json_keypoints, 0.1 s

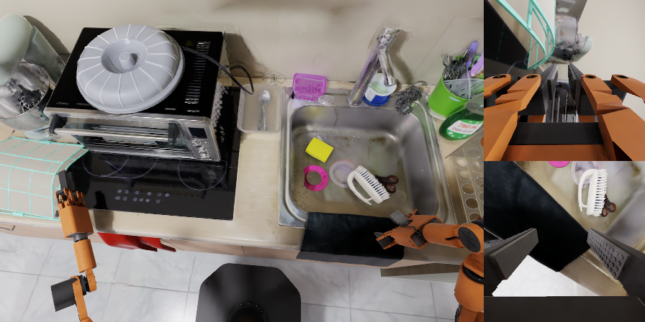R 363 -395 200, 24 1 -97, 63 -76 15, 72. L 426 581 264, 87 47 10, -15 6 99, 16. Camera 176 -14 1037, 40 7 -91, 9 -100 -4
{"right": {"points": [334.5, -396.6, 316.8, 334.3, -360.2, 193.6, 392.1, -430.5, 207.1]}, "left": {"points": [321.0, 523.7, 251.7, 423.2, 581.6, 282.0, 428.6, 579.5, 246.1]}}

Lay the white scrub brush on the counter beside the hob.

{"right": {"points": [348.7, -399.9, 316.5, 352.4, -365.6, 194.7, 403.2, -427.4, 205.6]}, "left": {"points": [320.9, 524.1, 250.7, 419.9, 583.0, 301.5, 431.5, 579.0, 226.0]}}
